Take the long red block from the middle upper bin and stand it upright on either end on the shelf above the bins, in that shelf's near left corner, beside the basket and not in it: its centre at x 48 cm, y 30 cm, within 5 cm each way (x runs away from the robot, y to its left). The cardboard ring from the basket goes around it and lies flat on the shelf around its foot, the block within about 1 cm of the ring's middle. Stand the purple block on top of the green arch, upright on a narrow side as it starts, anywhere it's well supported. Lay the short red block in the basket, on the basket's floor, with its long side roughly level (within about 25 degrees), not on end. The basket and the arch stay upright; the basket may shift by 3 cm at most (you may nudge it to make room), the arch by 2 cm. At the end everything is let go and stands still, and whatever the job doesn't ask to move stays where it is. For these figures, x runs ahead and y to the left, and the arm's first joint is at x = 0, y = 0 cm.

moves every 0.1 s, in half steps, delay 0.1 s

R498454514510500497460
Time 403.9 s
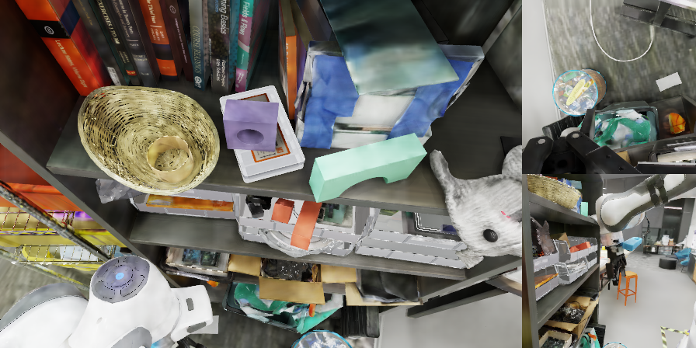C562 R461692248506596474411517541087e388603169

R496410528521498495460
R493366539531498492460
R484342542537496493460
R478334539537494495462
R477336537537494497472
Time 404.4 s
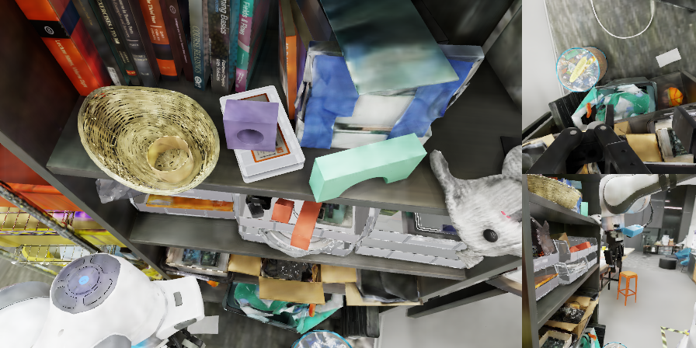C562 R462672256513599489411516544046e385605165

R479340537537494497482
R480344540537494497492
R480346542535494497500
R480346542534492499500
R482346542534492499500
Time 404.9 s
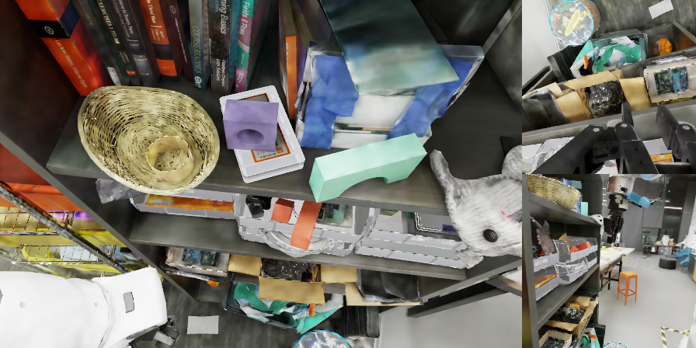C562 R460643264519597513411511545028e382608158

R484346542534492499500
R484346542533492498500
R484346544533492496500
R485348552533492496500
R489352563533494498500
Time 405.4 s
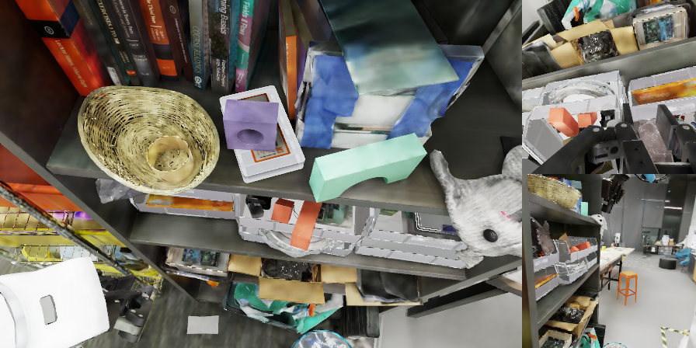C562 R457614271523591535410506544028e383608158

R495362582529494498500
R501372599526496500500
R503402609518496500500
R502426615512498504500
R503446613508498503500
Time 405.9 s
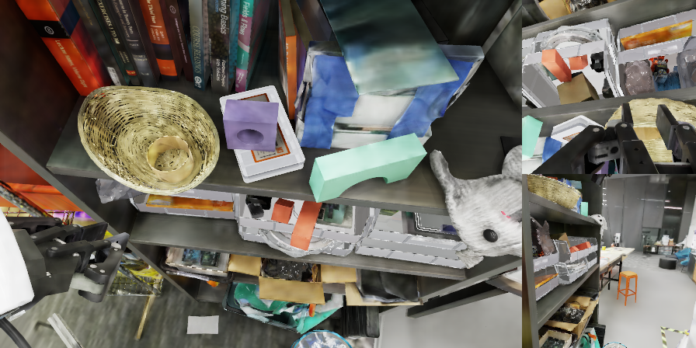C562 R456593284525584549409503542028e388604165

R502460615505498505500
R504470616503500505500
R504476605
R505492596
R507504584
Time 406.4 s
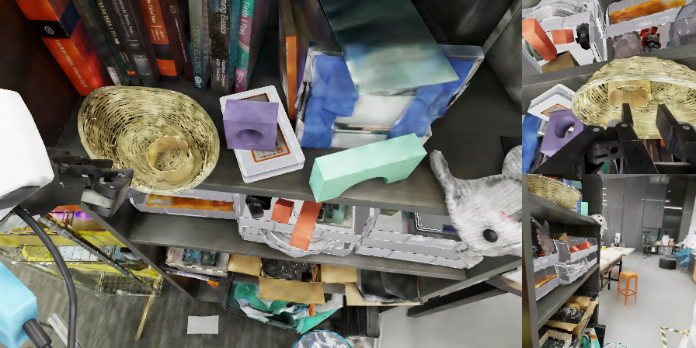C562 R456590302524583550409501542028e395601177

R509512570
R507510551
R507510539
R506510531
R506510527
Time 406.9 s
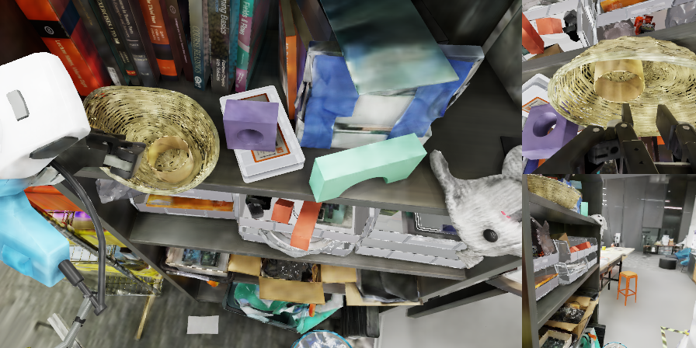C562 R457594311522584550409500541028e399600184

R505512525
R505512523
R505514521
R506516519
R506516517
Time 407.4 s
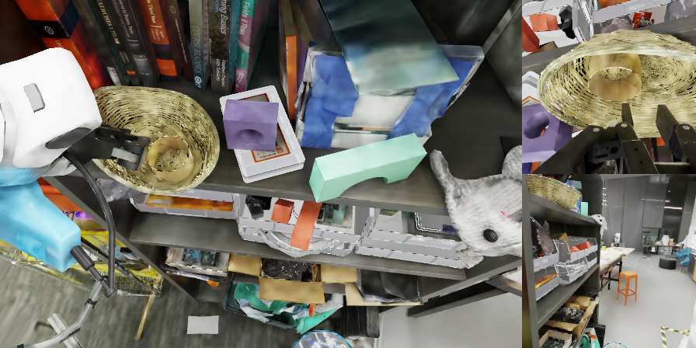C562 R458596314522584550409499541028e400600185

R504512513
R503508508
R503504506
R503502506
R503502505
R503502505
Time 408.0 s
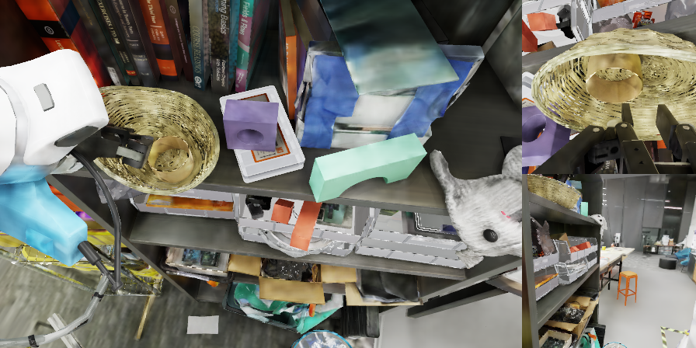C562 R458597315523583550409500542028e400600185

R501502504
R501502504
hold
hold
hold
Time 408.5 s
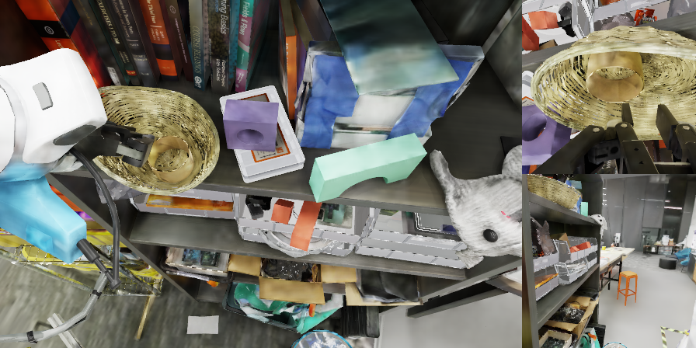C562 R458598316524583550409500542028e400600186

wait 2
R504520513498500502500
R509536525496500501500
R509538525
R509540523496500501500
R506538515
R503526506
